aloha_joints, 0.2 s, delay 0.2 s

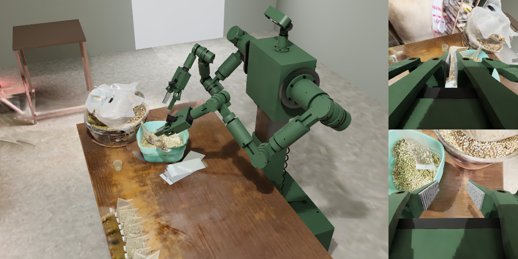R joints 130 -81 60 122 18 -123 -146, 447 -364 178, 51 5 -86, 10 -99 0, 60. L joints -127 -106 134 -97 -11 83 -29, 594 1 265, 53 -56 -64, -53 -80 27, 6. Camera 953 1475 1314, -28 -78 -56, -94 34 0
[-2.212, -1.854, 2.331, -1.690, -0.198, 1.443, -0.501, 0.07, 2.264, -1.416, 1.049, 2.133, 0.312, -2.146, -2.545, 0.70]

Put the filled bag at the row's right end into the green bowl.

[-2.362, -1.977, 2.329, -1.367, -0.437, 1.309, -0.260, 0.00, 2.264, -1.416, 1.049, 2.133, 0.312, -2.146, -2.545, 0.72]
